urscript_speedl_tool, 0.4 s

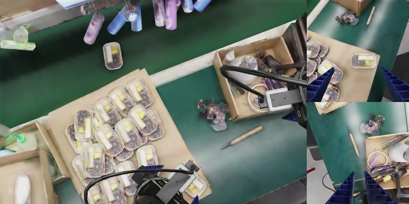R 300 723 211, -21 98 -3, -16 0 99, 24. L 58 772 55, 42 76 49, 75 0 -66, 102. Camera 879, 0 95 31, 100 0 0

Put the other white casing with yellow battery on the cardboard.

halt
